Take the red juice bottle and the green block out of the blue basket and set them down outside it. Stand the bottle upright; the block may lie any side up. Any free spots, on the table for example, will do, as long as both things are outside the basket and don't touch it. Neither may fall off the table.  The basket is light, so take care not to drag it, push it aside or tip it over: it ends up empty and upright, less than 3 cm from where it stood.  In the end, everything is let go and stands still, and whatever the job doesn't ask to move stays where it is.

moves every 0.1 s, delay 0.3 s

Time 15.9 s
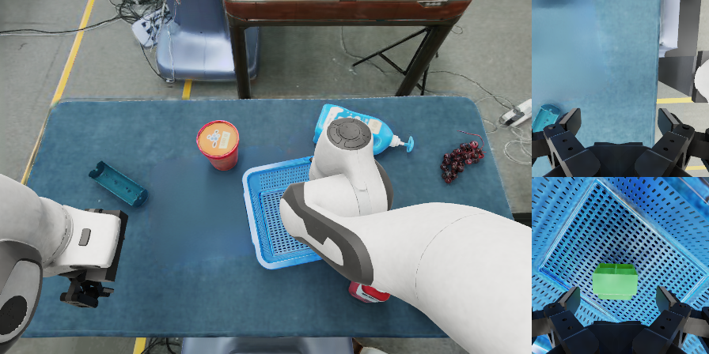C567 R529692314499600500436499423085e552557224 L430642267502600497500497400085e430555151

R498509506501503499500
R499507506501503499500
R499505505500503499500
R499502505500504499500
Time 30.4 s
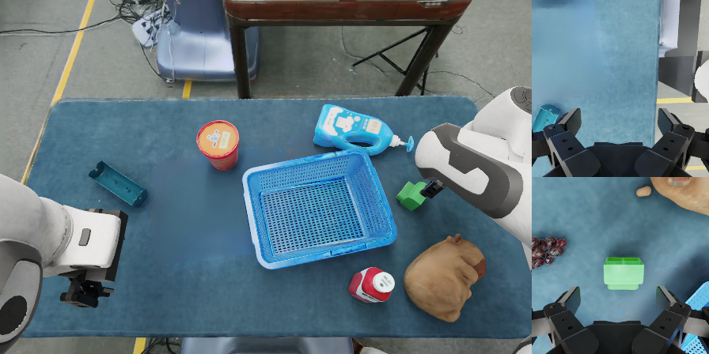C567 R600686326500600500434500425085e569562229 L430642267502600497500497400085e430555151

hold
hold
hold
hold
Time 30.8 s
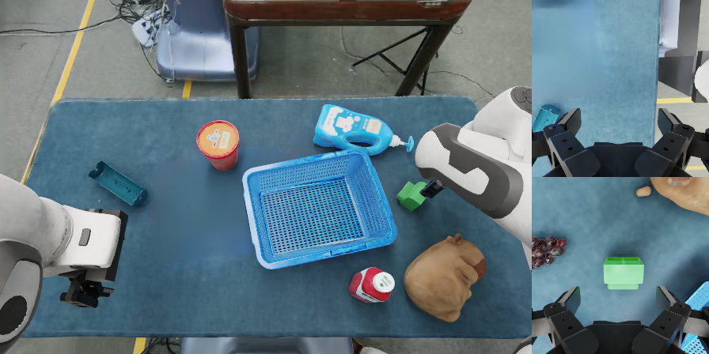C567 R600686326500600500434500425085e569562229 L430642267502600497500497400085e430555151

hold
hold
hold
hold
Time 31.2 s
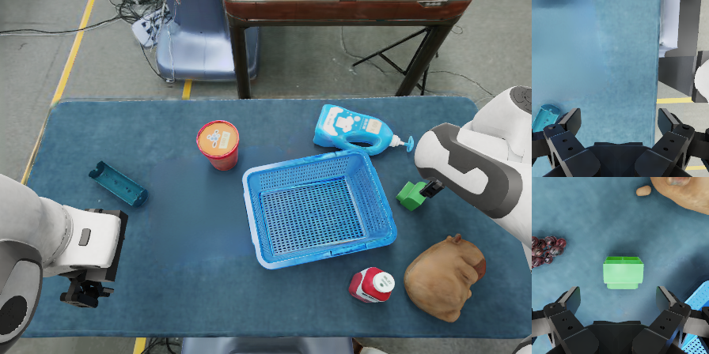C567 R600686326500600500434500425085e569562229 L430642267502600497500497400085e430555151

hold
hold
hold
hold
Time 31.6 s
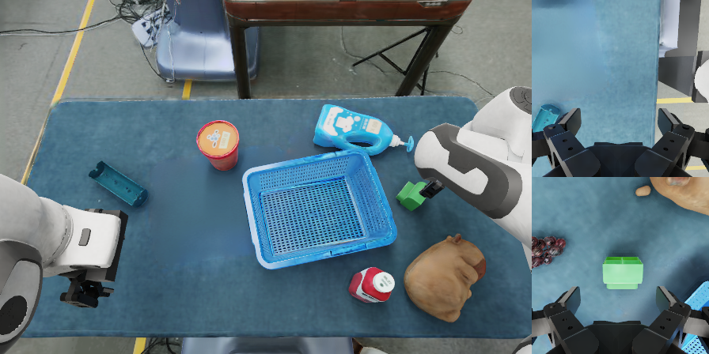C567 R600686326500600500434500425085e569562229 L430642267502600497500497400085e430555151

done
